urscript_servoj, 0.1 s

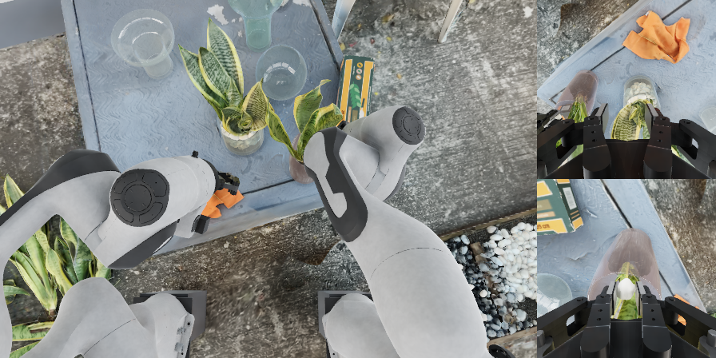R joints -13 -21 22 -154 39 142 40, 427 -181 521, 19 29 -94, -95 29 -10, 21. L joints -52 -51 13 -153 22 122 104, 321 74 683, 35 -12 -93, 33 95 0, 42. Camera 113 -47 1406, 26 2 -96, 0 -100 -2
servoj([-0.2343, -0.3746, 0.3807, -2.6919, 0.6820, 2.4709, 0.6905]) # right
rq_move(191) # right
servoj([-0.9082, -0.8941, 0.2335, -2.6749, 0.3895, 2.1271, 1.8105]) # left
rq_move(129) # left

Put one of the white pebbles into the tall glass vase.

servoj([-0.2258, -0.3087, 0.3976, -2.6808, 0.6987, 2.5360, 0.6823]) # right
rq_move(255) # right
